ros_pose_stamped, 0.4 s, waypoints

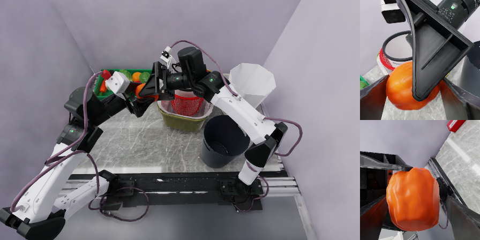R 263 106 399, 14 94 -31, 44 -34 -83, 88. L 256 114 422, 65 -76 4, -75 -65 -10, 75. Camera -124 6 864, 51 -2 -86, -1 -100 2
right_pose: {position: {x: 0.2628, y: 0.1058, z: 0.3991}, orientation: {x: -0.797, y: -0.145, z: -0.187, w: 0.556}}
right_gripper: {position: 0.0885}
left_pose: {position: {x: 0.2559, y: 0.1144, z: 0.4221}, orientation: {x: 0.613, y: -0.320, z: 0.670, w: 0.269}}
left_gripper: {position: 0.0745}

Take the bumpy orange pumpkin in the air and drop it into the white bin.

right_pose: {position: {x: 0.2652, y: 0.1192, z: 0.4023}, orientation: {x: -0.788, y: -0.147, z: -0.197, w: 0.565}}
right_gripper: {position: 0.0895}
left_pose: {position: {x: 0.2559, y: 0.1144, z: 0.4219}, orientation: {x: 0.613, y: -0.320, z: 0.670, w: 0.269}}
left_gripper: {position: 0.0346}
